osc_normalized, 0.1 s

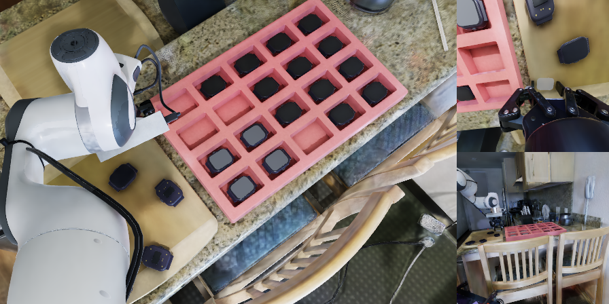R 656 177 25, 0 0 -100, -45 89 -1, 60. Camera 308 -38 848, 35 0 -94, 0 -100 0

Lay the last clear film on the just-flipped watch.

[0.001, 0.004, 0.004, 0.004, 0.001, -0.002, 0.32]
